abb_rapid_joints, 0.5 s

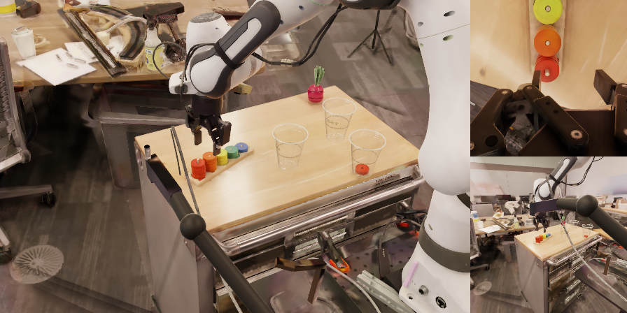R joints 12 32 12 -110 -8 141 -82, 567 259 105, 0 3 -100, -92 -39 -1, 64. Camera -492 669 913, 73 -34 -59, -42 -91 0
MoveAbsJ [12.4,32.4,11.9,-109.9,-8.3,141.5,-81.9], vmax, fine, tool0;
g_MoveTo 64.1;

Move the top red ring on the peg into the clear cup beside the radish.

MoveAbsJ [15.9,40.9,9.9,-101.7,-10.9,142.0,-77.2], vmax, fine, tool0;
g_MoveTo 64.0;
